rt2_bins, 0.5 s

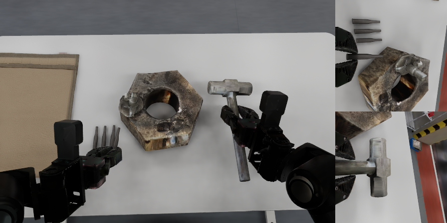R 522 -212 69, 77 15 -62, 4 -98 -18, 30. L 395 118 87, 58 -29 -76, -17 -96 24, 13. Camera 149 -4 864, 42 -3 -91, -2 -100 2

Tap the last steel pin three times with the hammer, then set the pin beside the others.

0 127 128 89 99 125 126 255 141 180 107 120 132 147 255
